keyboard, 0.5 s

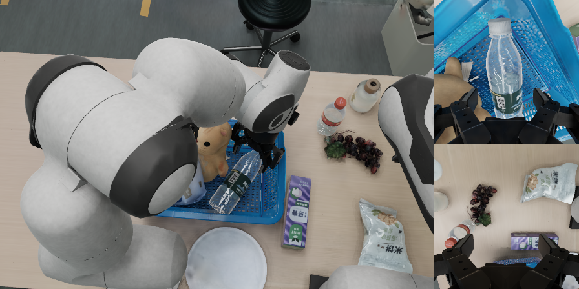R 373 743 319, -1 100 0, -17 0 -99, 85. L 84 955 350, -21 93 -30, 77 -3 -63, 74. Camera 1055, 0 92 38, 100 0 0

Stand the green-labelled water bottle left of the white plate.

L> a7 f33 s10 e1
